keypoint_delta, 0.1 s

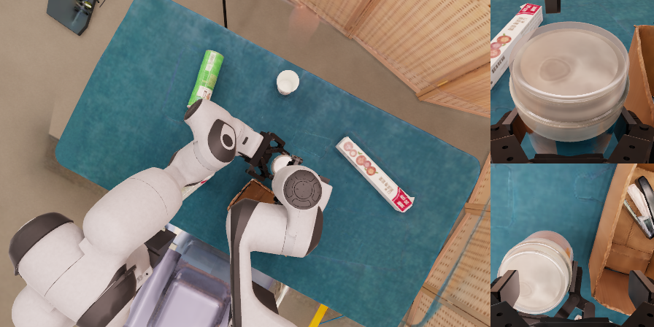R 106 934 -12, 1 100 3, -38 4 -92, 85. L 103 1020 33, 71 57 -41, -50 0 -87, 66. Camera 1196, 0 100 4, 100 0 0

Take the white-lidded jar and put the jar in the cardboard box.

R502500527504505493489497490 L503502501519500535479499465
